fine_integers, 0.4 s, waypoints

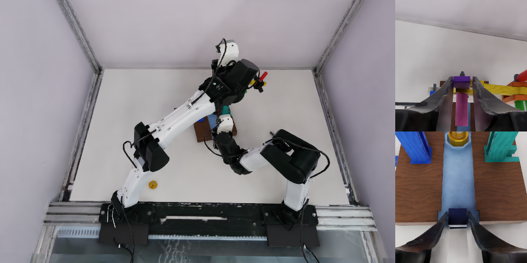R 335 -45 52, 92 20 -34, 21 -98 0, 20. L 430 -30 329, 94 23 -26, 23 -97 -2, 20. Camera -185 27 990, 49 1 -87, 1 -100 -1
33510,-4493,5195,-24627,-2568,-17240,1995,43034,-2958,32922,-23629,-2577,-17956,1988

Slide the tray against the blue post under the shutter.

35163,-4081,5840,-24426,-2349,-17447,33,43036,-2952,32940,-23633,-2574,-17954,0
